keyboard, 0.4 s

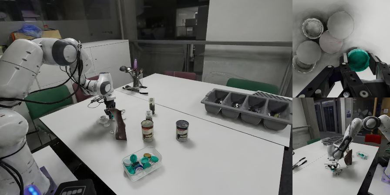R -300 616 1030, 0 100 1, 27 -1 96, 39. Camera 636, -2 42 91, 100 6 0

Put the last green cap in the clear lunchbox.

> a19 r45 s52 e4 x39
